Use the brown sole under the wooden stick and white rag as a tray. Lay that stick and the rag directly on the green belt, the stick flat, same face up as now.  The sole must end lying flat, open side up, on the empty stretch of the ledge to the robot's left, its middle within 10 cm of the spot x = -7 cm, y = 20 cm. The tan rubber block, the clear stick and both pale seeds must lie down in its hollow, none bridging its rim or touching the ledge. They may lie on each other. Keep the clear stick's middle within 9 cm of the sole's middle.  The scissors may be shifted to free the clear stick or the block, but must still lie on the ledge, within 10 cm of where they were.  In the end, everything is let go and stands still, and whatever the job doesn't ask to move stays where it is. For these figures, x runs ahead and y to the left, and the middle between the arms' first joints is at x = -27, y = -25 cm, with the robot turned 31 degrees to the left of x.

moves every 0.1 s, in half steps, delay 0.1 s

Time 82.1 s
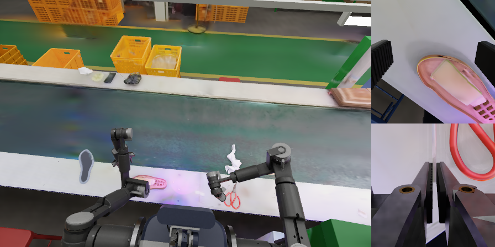C550 R560803354523594525577498436004e612691355 L405782395496600497580505560075e424759350

R459502514496482502500e486510503
R455502514496478502500e484512503
R451500514494476501500e482514504
R445500515494474501500e478516504
R439500515494472503500e478516502
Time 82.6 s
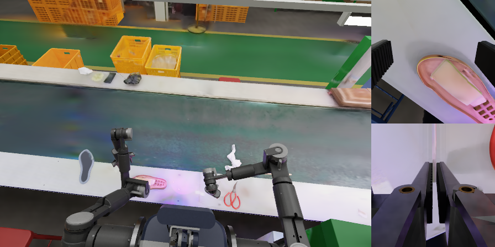C550 R548803358517596524589496455004e608694356 L405782395496600497580505560075e424759350

R435498516494468503500e478518502
R433498518494466503500e476518502
R431498516494466503500e474520502
R429496516494466503500e472520500
R427494516494464503500e472520500
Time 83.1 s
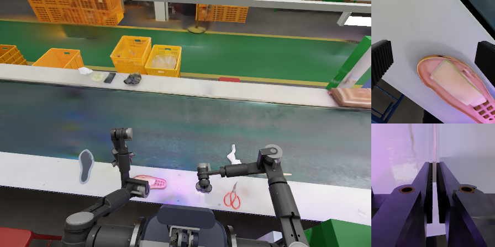C550 R533802362508597523598496483004e602698357 L405782395496600497580505560075e424759350

R425494516496462502500e470522501
R425494514496462504500e470522499
R425492512496460504500e472522498
R425492514496460504500e470522499
R425492514496462504500e468522497
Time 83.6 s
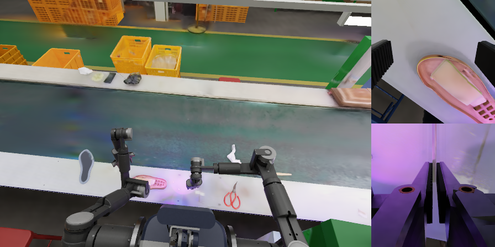C550 R514801367498598521598498521004e595703357 L405782395496600497580505560075e424759350

R429490514498462504500e468522497
R429490512498460504500e467522495
R433490510498460504500e467520495
R435490510500462504500e467520495
R437490509500462504500e469520493
